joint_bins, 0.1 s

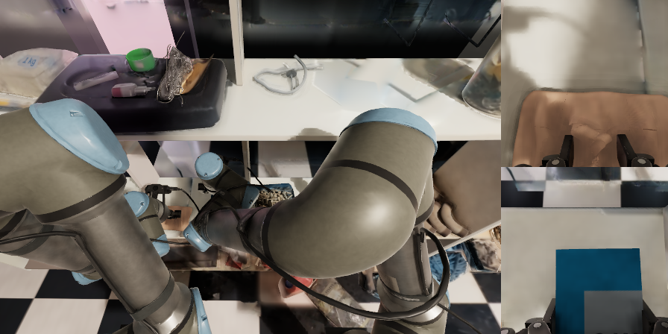R joints -35 -124 -107 -29 77 52, 517 127 86, 30 1 -95, 3 -100 0, 68. L joints -61 -120 -146 13 82 28, 442 331 25, 34 0 -94, 0 -100 0, 41. Camera 58 3 868, 60 1 -80, 1 -100 0

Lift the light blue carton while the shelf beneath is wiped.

128 128 129 127 128 128 255 128 128 128 129 128 128 164
